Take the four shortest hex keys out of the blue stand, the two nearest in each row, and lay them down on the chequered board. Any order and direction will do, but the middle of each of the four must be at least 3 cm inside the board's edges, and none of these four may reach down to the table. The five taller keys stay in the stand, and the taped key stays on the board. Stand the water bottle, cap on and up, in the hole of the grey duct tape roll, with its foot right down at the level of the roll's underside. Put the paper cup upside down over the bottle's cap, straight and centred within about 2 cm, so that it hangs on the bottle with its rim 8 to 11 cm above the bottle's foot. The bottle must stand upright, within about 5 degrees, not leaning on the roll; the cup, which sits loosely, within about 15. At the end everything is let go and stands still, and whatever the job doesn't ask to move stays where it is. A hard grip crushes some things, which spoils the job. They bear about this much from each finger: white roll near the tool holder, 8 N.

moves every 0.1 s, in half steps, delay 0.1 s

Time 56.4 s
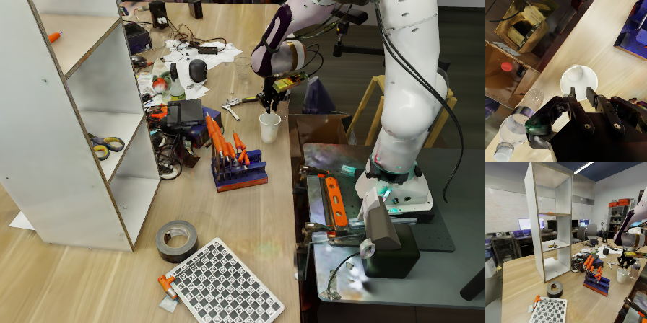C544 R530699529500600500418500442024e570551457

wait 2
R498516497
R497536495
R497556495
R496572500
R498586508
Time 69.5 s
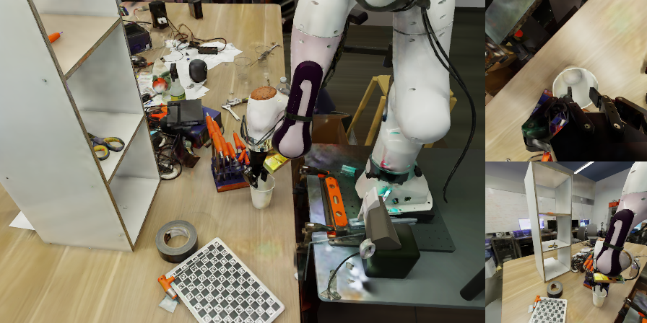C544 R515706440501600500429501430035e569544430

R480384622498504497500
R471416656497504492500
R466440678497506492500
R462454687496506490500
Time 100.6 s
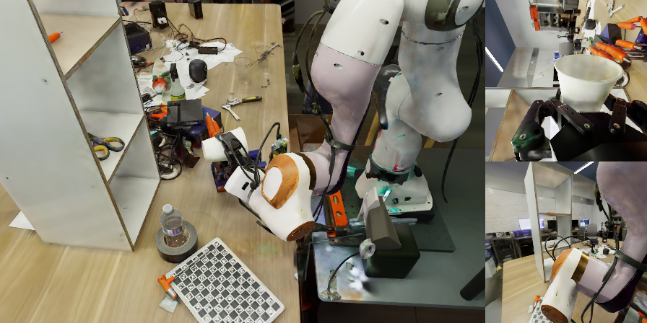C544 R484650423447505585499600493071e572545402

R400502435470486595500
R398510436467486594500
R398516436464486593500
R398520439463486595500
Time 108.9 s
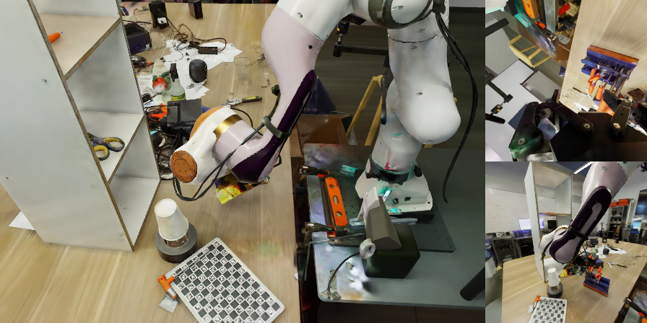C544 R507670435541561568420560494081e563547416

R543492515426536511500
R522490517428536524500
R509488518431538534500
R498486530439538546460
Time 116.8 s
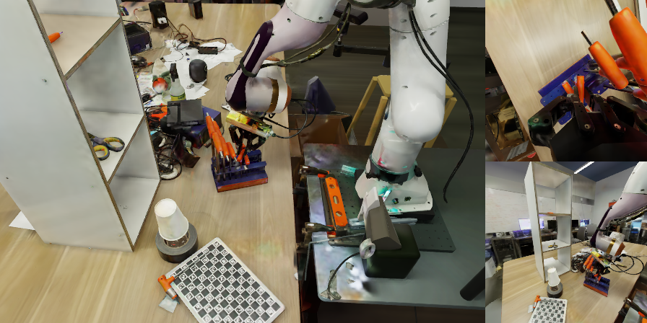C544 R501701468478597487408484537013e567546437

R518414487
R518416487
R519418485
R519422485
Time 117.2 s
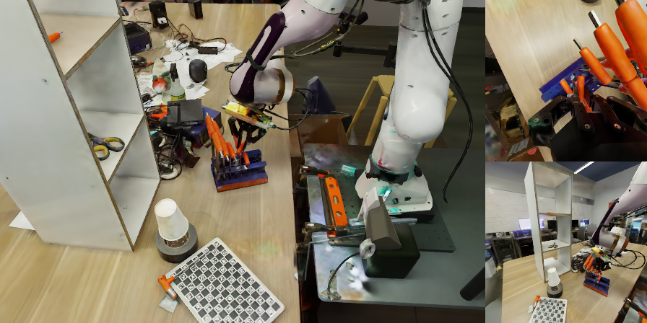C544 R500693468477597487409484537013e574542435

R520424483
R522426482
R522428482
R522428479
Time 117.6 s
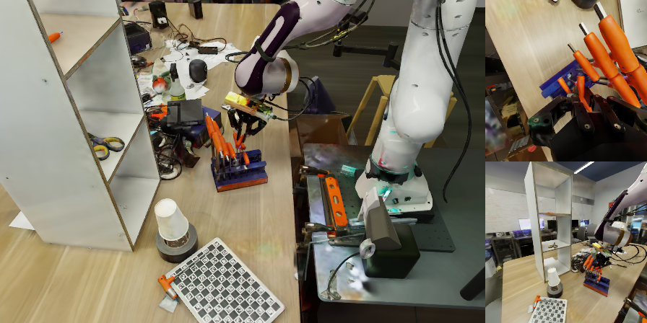C544 R500685469477596487409483537013e581539433

R522430479
R523426481
R526424481
R525412484
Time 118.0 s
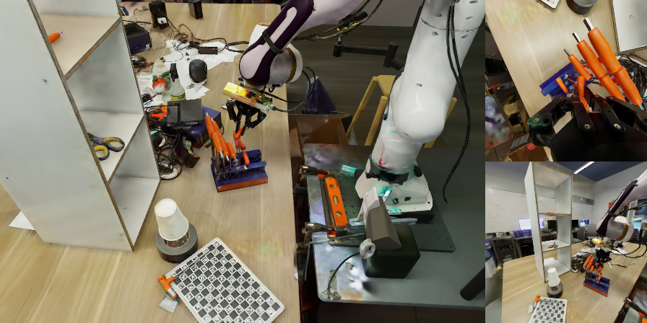C544 R499677468477596487409483537013e588537432

R526400488
R525390491
R522386493
R518384495501504497490
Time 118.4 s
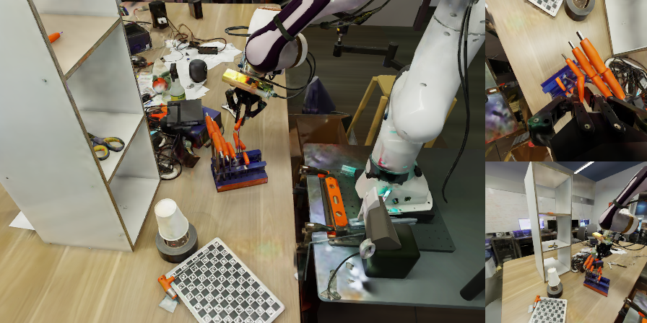C544 R499667468477596486408483536013e596535430

R517388497
R514406477509494492490
R511424458516488488490
R509450421529474479490
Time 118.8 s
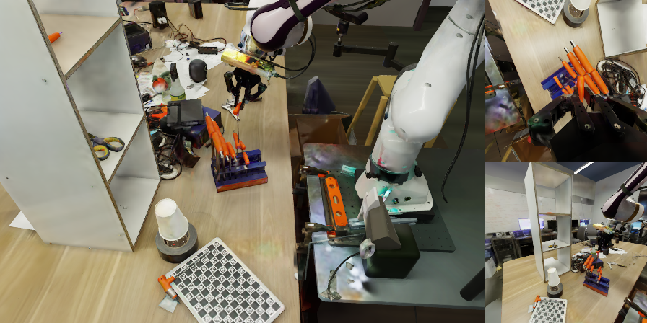C544 R498650467477596487408482534013e607534426

R508470393538466471490
R506482375545458467490
R503486370550456466490
R503488373552454467490
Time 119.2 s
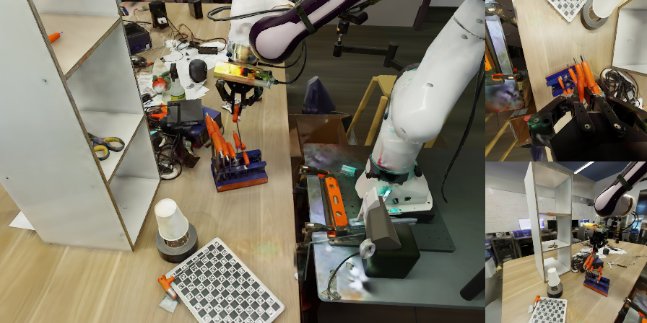C544 R497647451491600500401491511013e608534421

R500488380553454469490
R494500386552456470490
R487508390553456471490
R484524392551456472490
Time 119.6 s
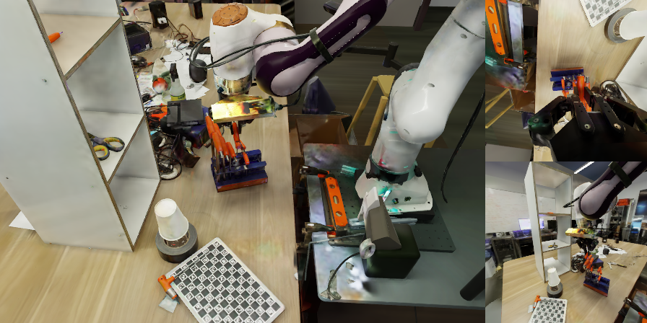C544 R497646429503597524402507483013e605534417

R479534392552454474490
R477546392552454477490
R474554391551454480490
R473566389549452483490
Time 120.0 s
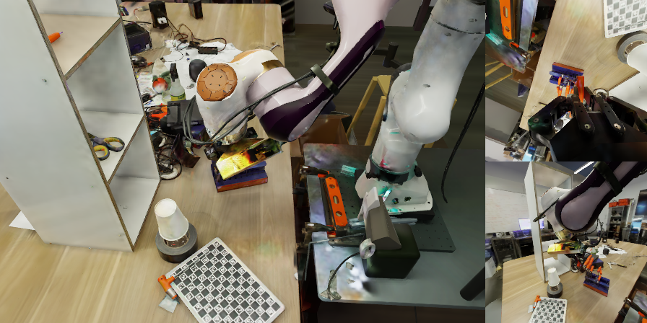C544 R496652410506588547412527460013e591536415

R472576388548452486490
R469588387547452489490
R468596385547450492490
R467604384546450494490
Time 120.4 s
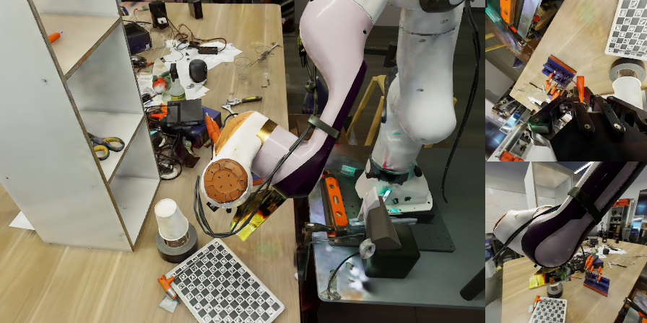C544 R495665391499577564430546445013e571544411

R466608382544450496490
R465610380544448498490
R462608380545448500490
R459606379545446500490
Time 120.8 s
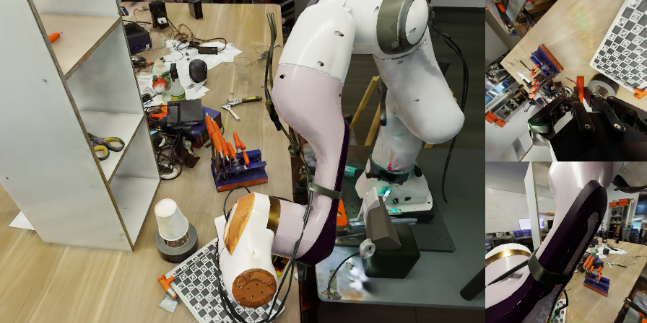C544 R494683371485565575452561437013e553561398

R458604377544444498490
R452598386540448500490
R448592396539452502490
R440582424529466505490
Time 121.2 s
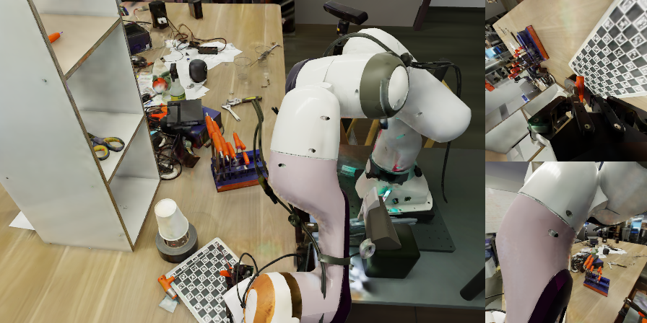C544 R493703353468553578474575439013e547582380

R436574448521476508490
R431566470515486512490
R428558484510490512490
R439538489509492514490
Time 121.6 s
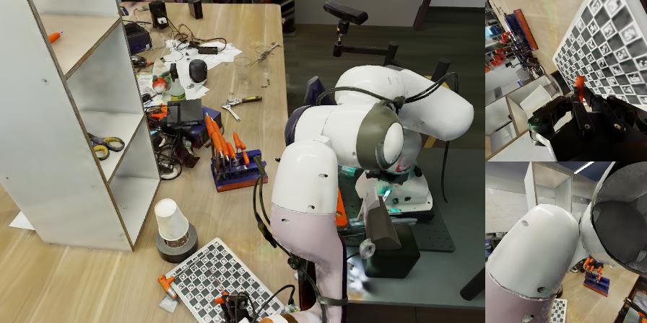C544 R489719345461548579483580443013e547600370

R450522489507492515490
R463504486505492516490
R469494484504490514490
R473490487503490512490
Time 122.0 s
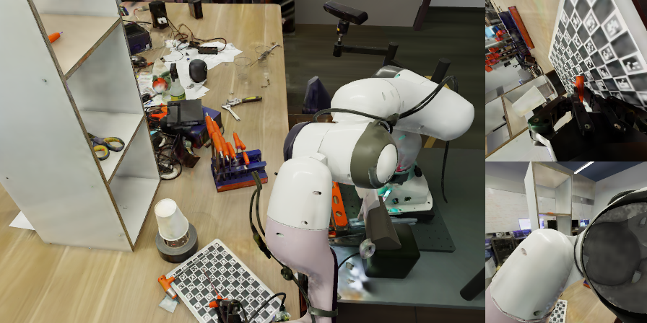C544 R486724346462546580482581444013e547608369

R473488487503490512490
R474488485503490512522
R475488487503490512523
R479490489502492511522
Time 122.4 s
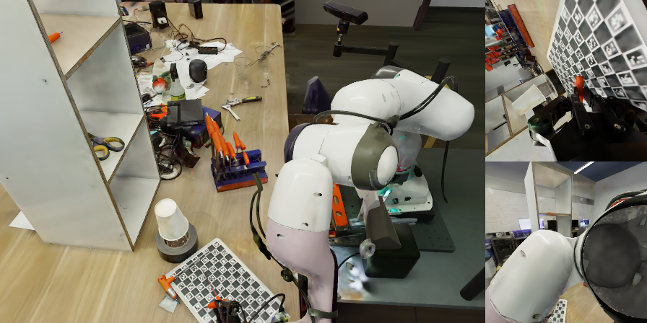C544 R485724345460545580482581444018e547609368

R485490495501494509513
R492490498502498506500
R497492502
R499492503
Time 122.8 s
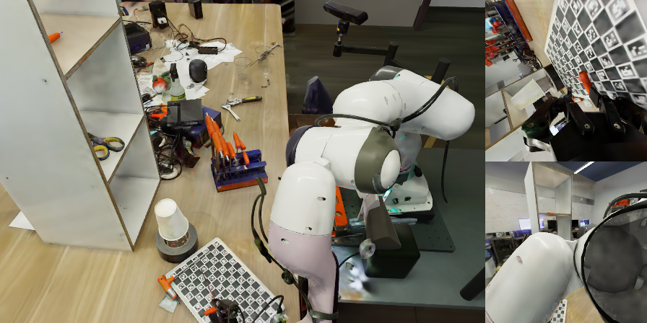C544 R482724343456543578481581445036e548609367

R500494504
R502494503
R502494503
R502494503
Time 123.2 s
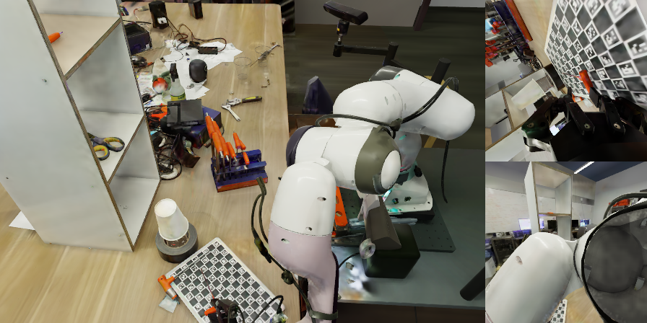C544 R482724344456543579480581444036e548609367

R502494503
R502496503
R504496502
R503496501
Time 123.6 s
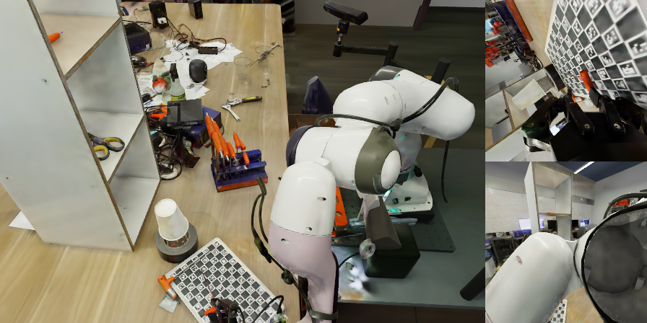C544 R482723344456543579480581445036e548609367

R503496501
R503498501
R503498501
R504500502
R504500502
R506500501
R504500502
R504500502
hold
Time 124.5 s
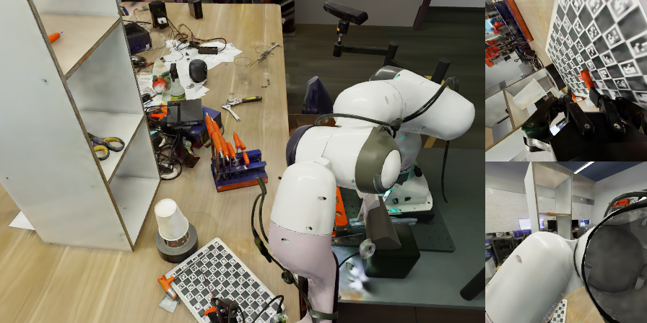C544 R482723344456543579480581445036e548609367

hold
hold
hold
hold
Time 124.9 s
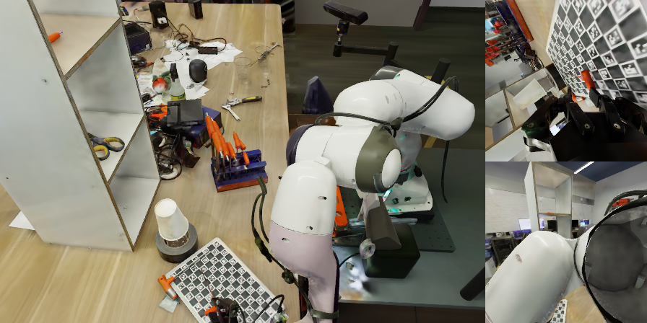C544 R482723344455543579480581445036e548608368

hold
R508500490485500491500
R515500479472500482500
R519476474466502479500
R520448476468502480500
R516412492477504486500
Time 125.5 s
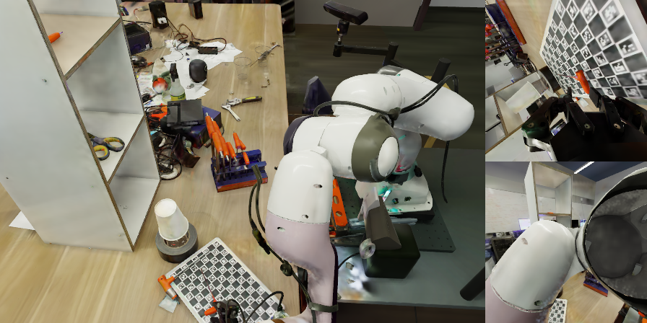C544 R484722341458553574485576437036e546603371

R518392505483504492500
R521390553479512497500
R524396594474522500500
R523402634467530504500
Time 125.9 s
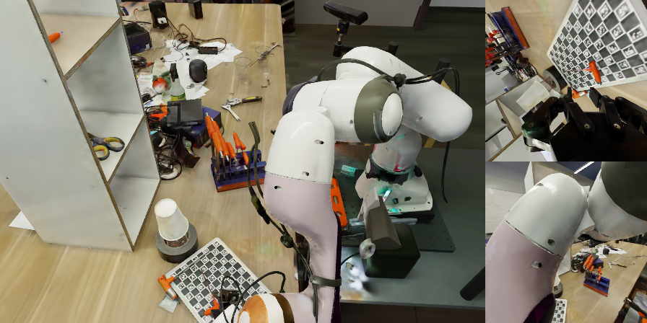C544 R486707342464561570483570430036e546587379

R523404660464534506500
R525404667460536508500
R530400663461538510500
R533398657460538511500
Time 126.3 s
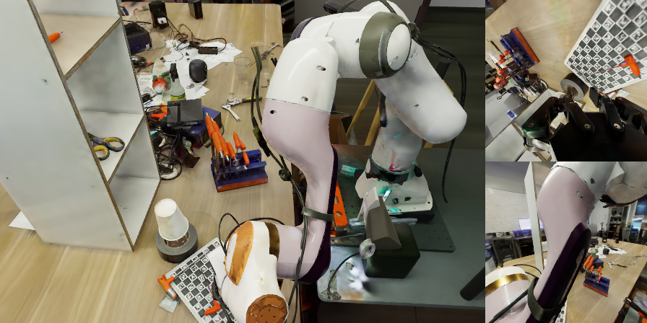C544 R487694365474572565467557424036e550565397

R530396649461536513500
R528400646460536516500
R524406646460536516500
R521416645462536515500
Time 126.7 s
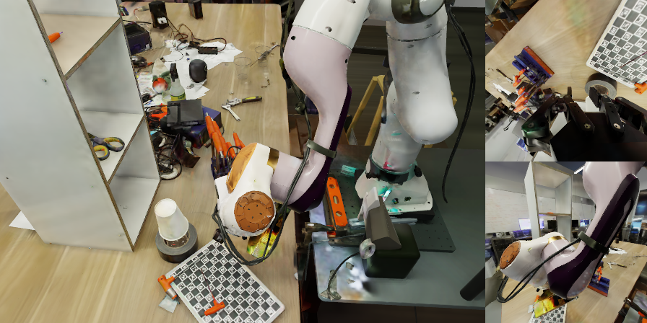C544 R492682390484582555448540425036e566546412

R513424648462534515500
R507434649460534516500
R502442650459534517500
R499454652460534518500
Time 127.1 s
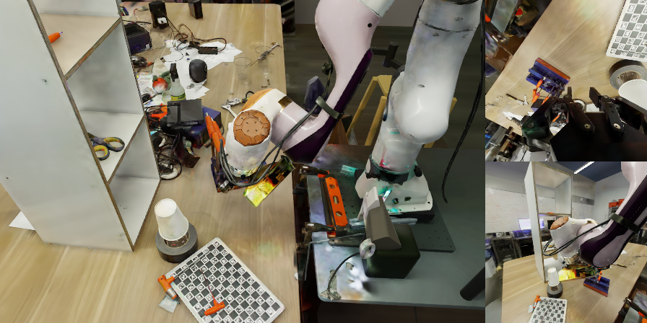C544 R497675414491591541429523434036e586537418

R496464654460534518500
R493478658461534520500
R490486660461534520500
R488494664461536520500
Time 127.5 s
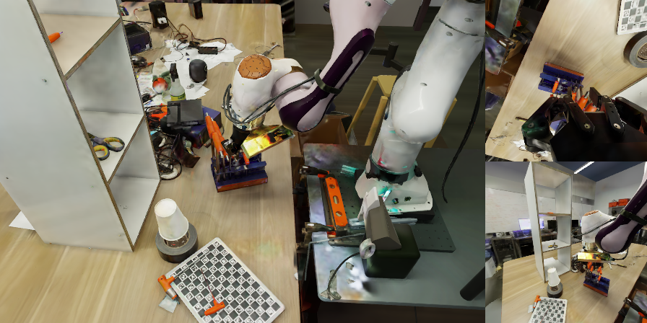C544 R502673440492597523414505450036e597535421

R485496668462536519500
R479504665466532517500
R473514659467530516500
R455534635477520512500
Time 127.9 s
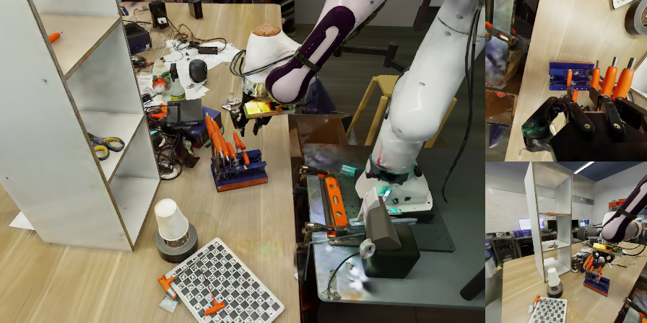C544 R507673464488599504405490472036e597535427

R441552616486512509500
R429570590494502506500
R423582570500496504500
R429572552502492503500
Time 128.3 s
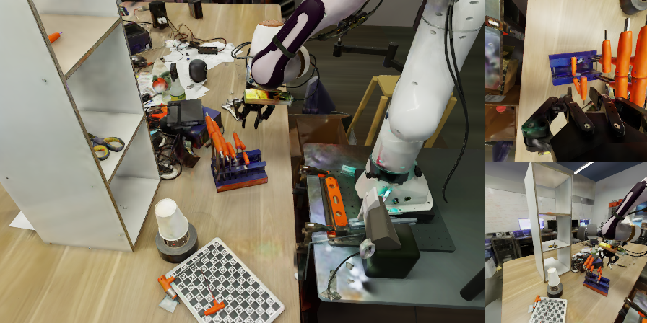C544 R506680478485599496402484484036e588537434

R435556539505490504500
R442530527503490505500
R446508523504490507500
R449494520504490507500
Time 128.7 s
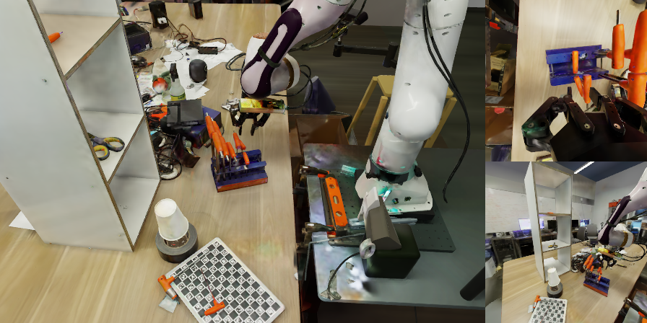C544 R504690481486599496402485485036e577541438

R452490521504490507500
R453490520504490507500
R455492519504490507500
R461494517503492505500
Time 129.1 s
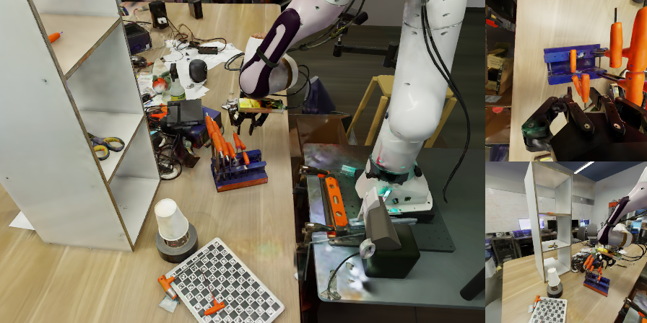C544 R502689482485599496403484483036e576542439

R473500513502494503500
R486506509
R495508503
R500504500
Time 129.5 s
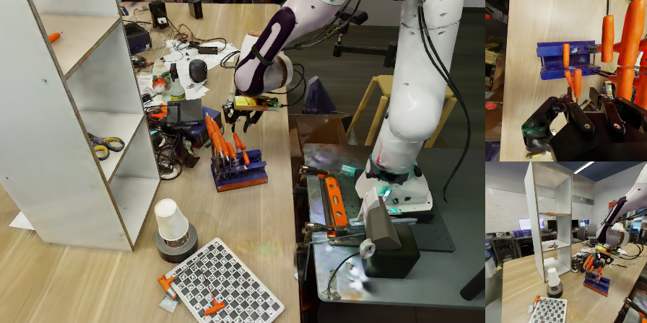C544 R498688483483598497404483480036e575542439

hold
R503496498
R503494498
R503494498
R503494498
R503494498
R503494498
R503494498
R503494498
R503494498
R505496497
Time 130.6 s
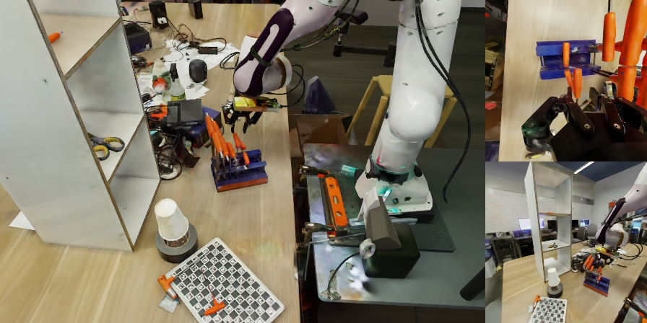C544 R497689484483598497404483480036e574543440

R505498497
R507500496
R505502497
R503502498
